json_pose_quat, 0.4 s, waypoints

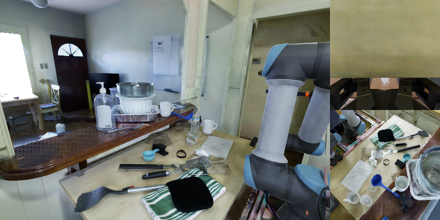R 201 -349 -60, 14 0 -99, 0 -100 0, 42. Camera 93 646 525, 62 -73 -28, -76 -65 2
{"arm": {"position": [0.201, -0.349, -0.060], "rotation": [0.002, -0.997, -0.001, -0.071], "gripper": 0.042}}

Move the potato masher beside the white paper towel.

{"arm": {"position": [0.195, -0.339, 0.042], "rotation": [0.001, -0.998, 0.019, -0.065]}}
